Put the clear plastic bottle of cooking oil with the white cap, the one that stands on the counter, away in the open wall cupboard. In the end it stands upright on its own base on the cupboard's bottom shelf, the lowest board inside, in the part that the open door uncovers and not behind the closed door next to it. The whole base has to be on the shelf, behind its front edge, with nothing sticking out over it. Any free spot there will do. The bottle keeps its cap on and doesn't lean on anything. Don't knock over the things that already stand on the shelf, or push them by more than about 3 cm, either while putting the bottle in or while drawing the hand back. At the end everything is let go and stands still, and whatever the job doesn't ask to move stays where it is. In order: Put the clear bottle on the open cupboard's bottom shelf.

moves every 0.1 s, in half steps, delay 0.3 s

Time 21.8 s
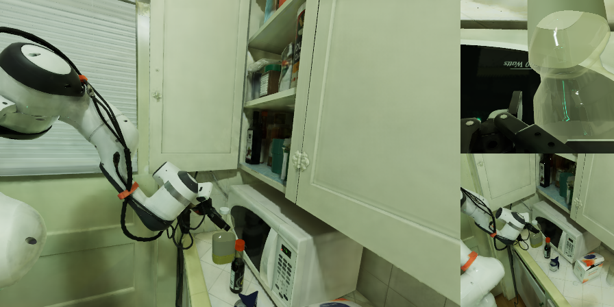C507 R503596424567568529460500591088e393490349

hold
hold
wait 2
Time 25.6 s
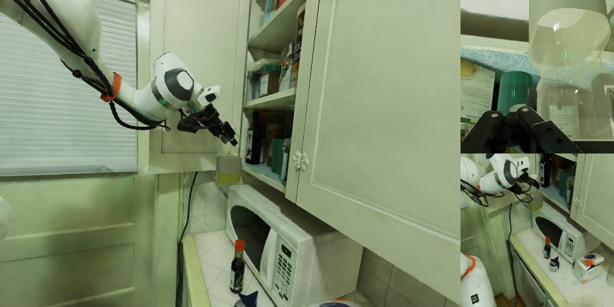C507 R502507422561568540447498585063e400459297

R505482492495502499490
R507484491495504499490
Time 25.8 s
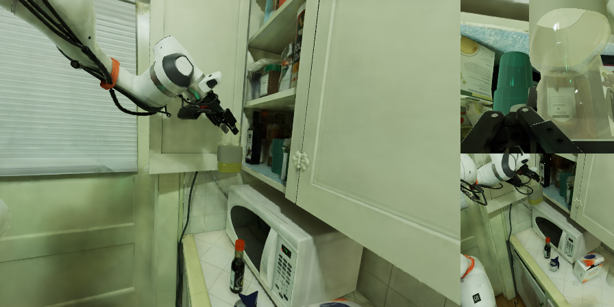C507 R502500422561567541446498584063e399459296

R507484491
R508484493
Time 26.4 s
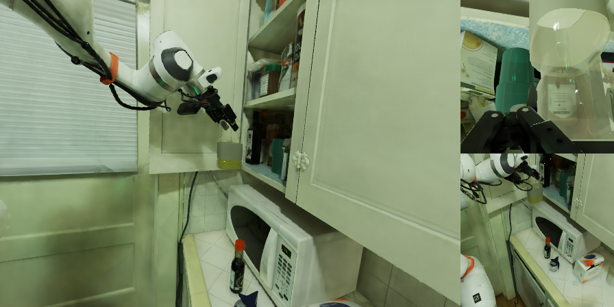C507 R502499422561568539447499584063e399459296

hold
hold
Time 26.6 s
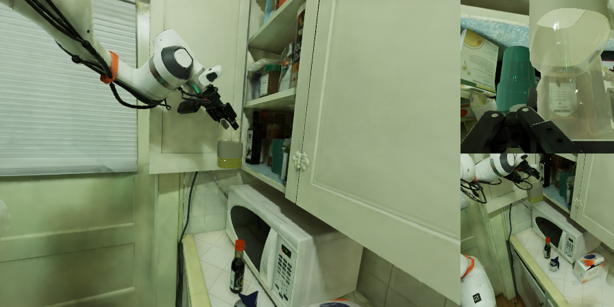C507 R503498422562568539447500585063e399459296

hold
hold
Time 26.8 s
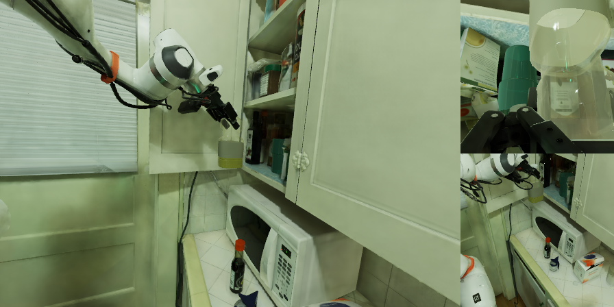C507 R503498421562568539447500585063e399459296

hold
hold
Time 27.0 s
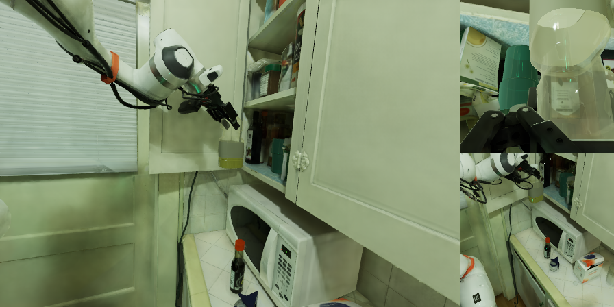C507 R503498421562568539447501585063e399459296

hold
R523500519
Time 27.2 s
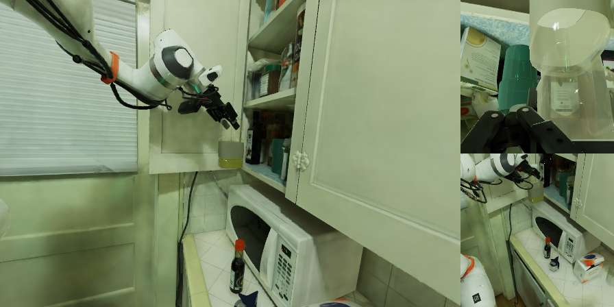C507 R503498421562568539447501585063e399459296

R547502540
R564506557
R576510574503498505490
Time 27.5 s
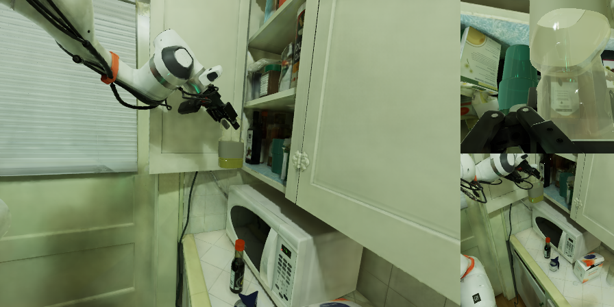C507 R503498421563568538447501585063e399459297

R581512582504498507490
R583512586505498509490
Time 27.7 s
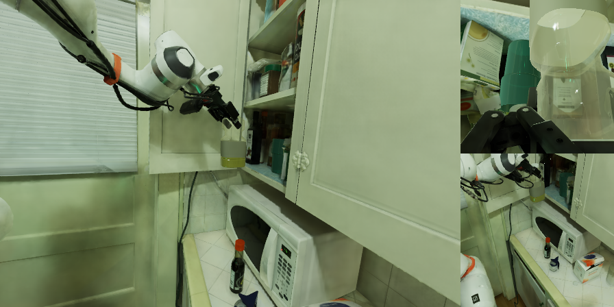C507 R507497423565566537448504585063e402459299

R581510589506498510490
R579510590506496510490
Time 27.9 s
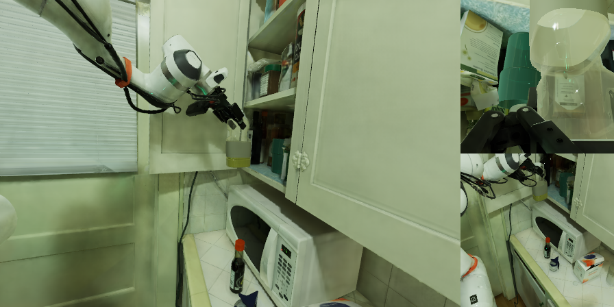C507 R512498427566566536448504585063e410458302

R576510590506496510490
R574516591506496510490
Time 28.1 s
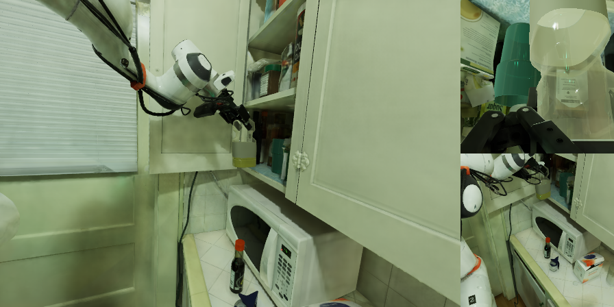C507 R518498431566566536448505586063e419459304

R567522593504496511490
R549524583503496510490
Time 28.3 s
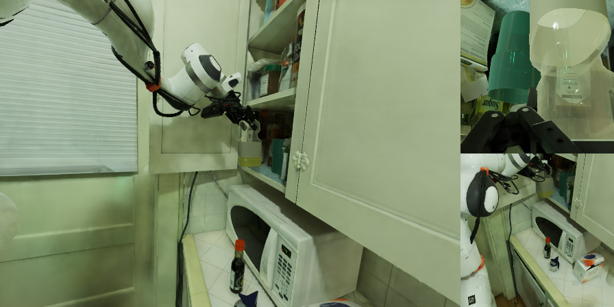C507 R525497436566566536449504586063e429460306

R541530578502496508490
R534532570502496508490
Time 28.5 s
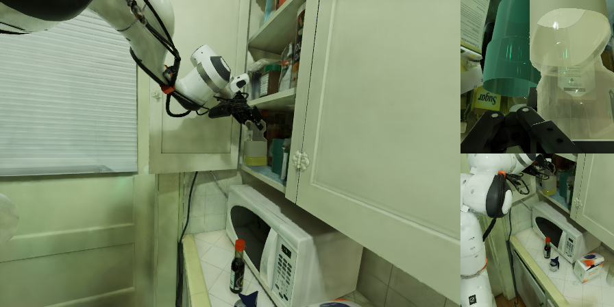C507 R531497440565566537449503586063e438463308

R528532563501496506490
R517528553500496504490
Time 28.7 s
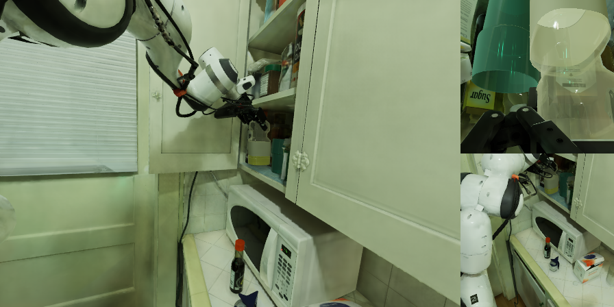C507 R535497444565567538448502586063e444466311

R511530547
R508530542
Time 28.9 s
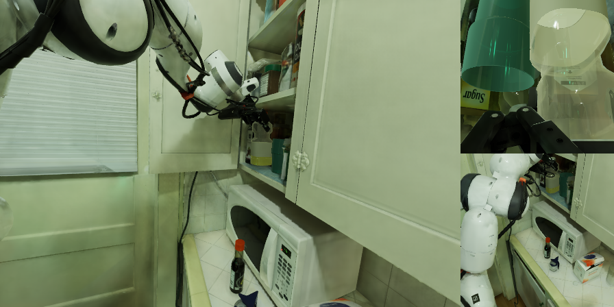C507 R538498447564567538448501586063e449468313

R506530541
R505530539
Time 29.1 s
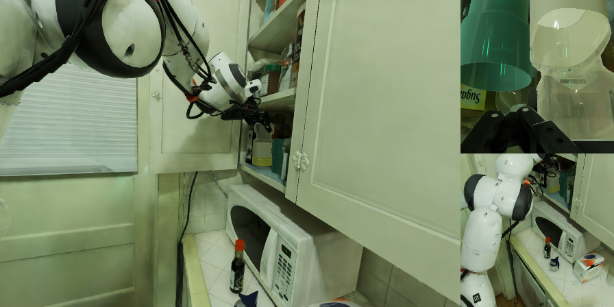C507 R540499448564567538448500586063e451470315

R502532538
R498536536497496502490
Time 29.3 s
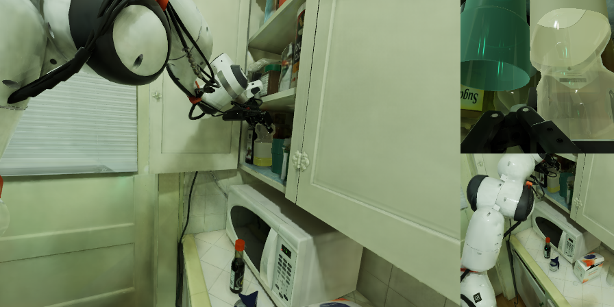C507 R541499449564567538448500586063e452471316

R496538533497496502490
R494538529
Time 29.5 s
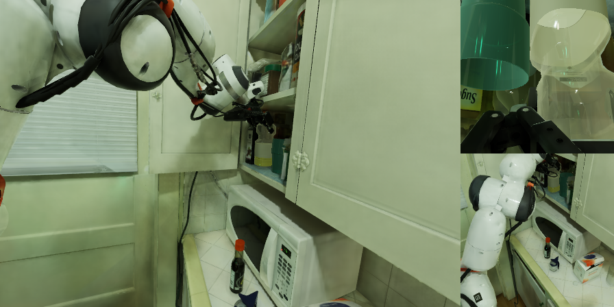C507 R542499450564567538449500586063e453472317

R492534526
R489530525
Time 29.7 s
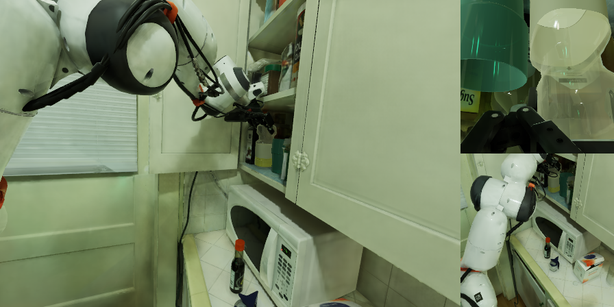C507 R543500451563567538449500586063e454473318

R489528525
R489526525
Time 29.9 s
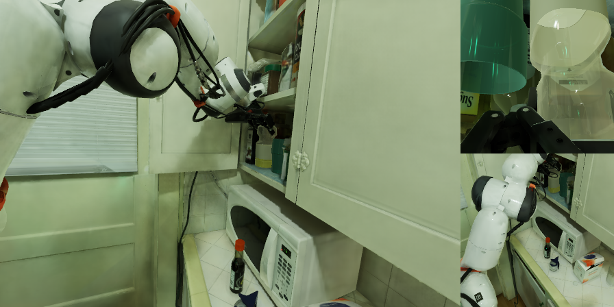C507 R543501451563567538449500586063e455474318

R488528523
R488528523
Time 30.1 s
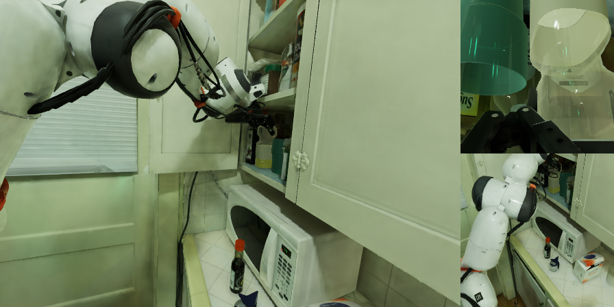C507 R543501452563567538449500586063e455474318

R488524523
R491516517
R498506508
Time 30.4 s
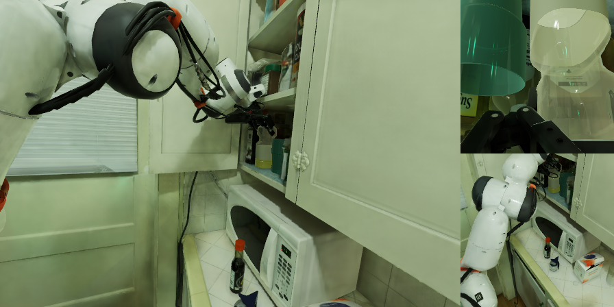C507 R543503453563568538448500586063e455474319

R499506503
R500506500
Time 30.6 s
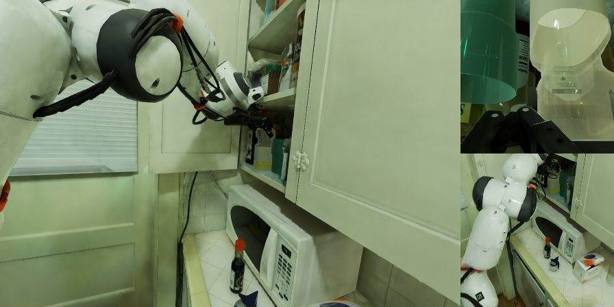C507 R542504454563568538448501585063e455475320

R500506500
R500506500
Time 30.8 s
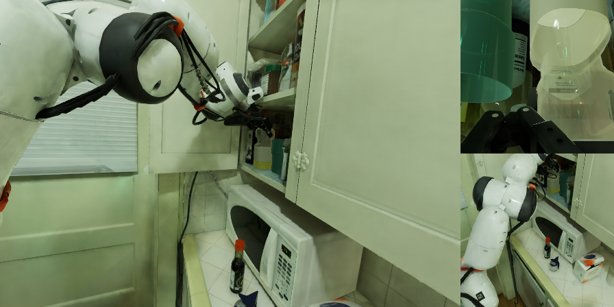C507 R542504455563568538447501585063e455475320

R497506499
R497506499
R497506499
R497506499
R497506499
R497506499
R497506499
R497506499
R497506499
R497506499
R497506499
R497506499501500502526
R499504498501500502526
R499504498501500502526
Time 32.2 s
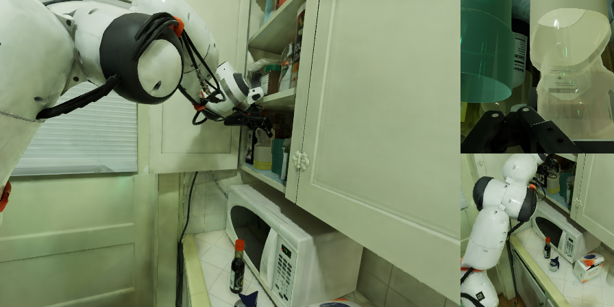C507 R542504455563568538447501585063e455475320

R502496499500500500518
R478478483501500497509
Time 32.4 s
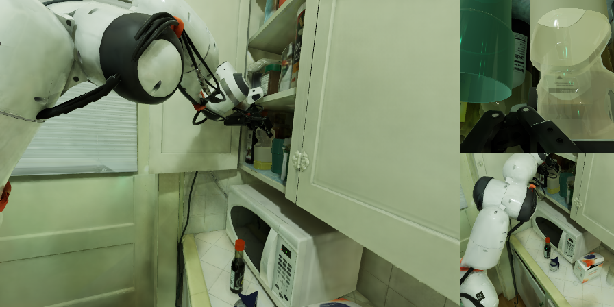C507 R542505455562568538447500585070e455475320

R453464467
R454464465
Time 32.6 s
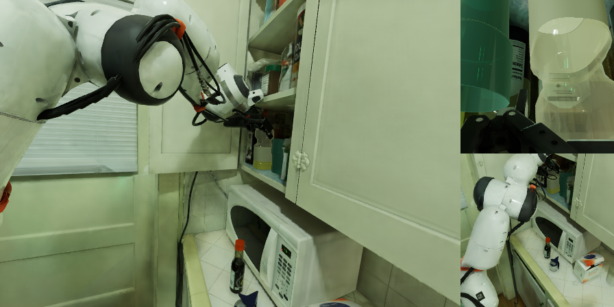C507 R541507455561569538447500585088e455475320

R439458448
R430458437499502494500
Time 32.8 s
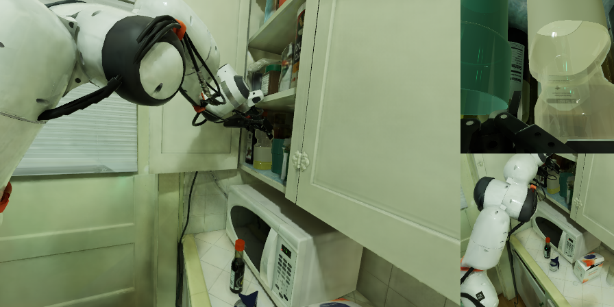C507 R540507455560569539447499584088e455475320

R443464443499502494500
R440466433499504494500
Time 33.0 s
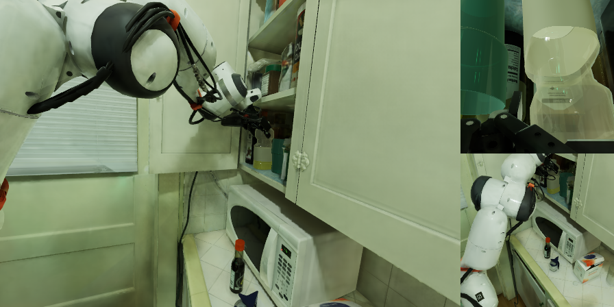C507 R537505454560569540446498584088e452472318

R437468428496504493500
R434470427496504493500
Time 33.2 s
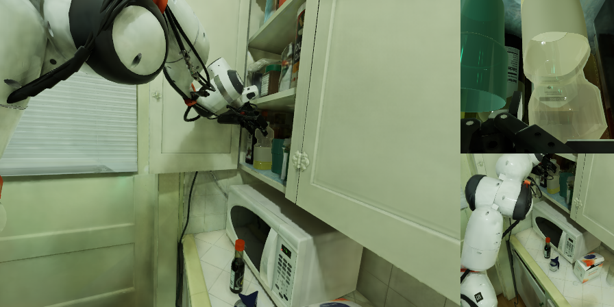C507 R532503451560569541446498584088e448469315

R450472439496502493500
R454474441497502490500
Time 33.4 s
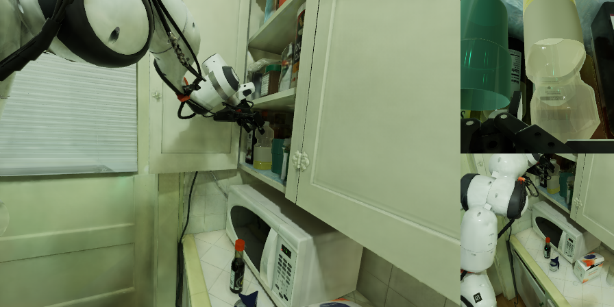C507 R529501448559570541446497584088e444466312

R460476447498502492500
R463478450498502492500
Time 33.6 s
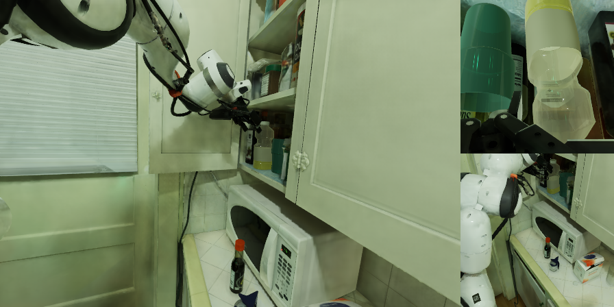C507 R524500445559570540446497584088e439463310

R466478455498502492500
R471478459498502492500
